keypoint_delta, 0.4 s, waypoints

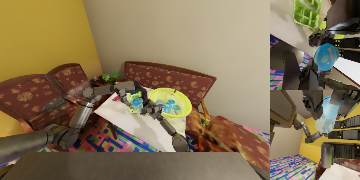R 31 396 305, -83 -35 -44, 55 -33 -77, 33, tips -59 -71 133, -72 -121 139, -40 -121 127, -6 -90 64. L 14 352 312, 25 87 -43, 85 2 53, 45, tips -57 79 131, -66 140 126, -34 141 123, -11 105 32. Base. Camera 664, 0 63 78, 100 -1 0

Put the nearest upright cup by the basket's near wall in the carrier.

R500500500483510524517490476t500507505i499499501m495489507 L500501500491499494509499505t500501499m500499500r500500500 B500500500
